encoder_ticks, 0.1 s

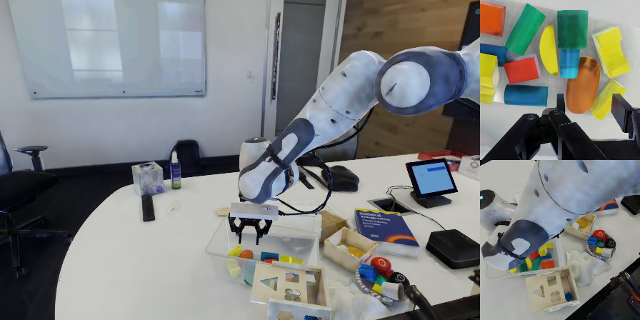R joints 31 55 -2 -91 2 147 48, 596 338 98, 2 1 -100, 36 93 2, 52. Camera -141 615 676, 89 -29 -36, -30 -95 3
2403,2679,2026,1014,2071,3725,2598,52

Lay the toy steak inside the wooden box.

2402,2735,2029,1089,2066,3694,2593,52
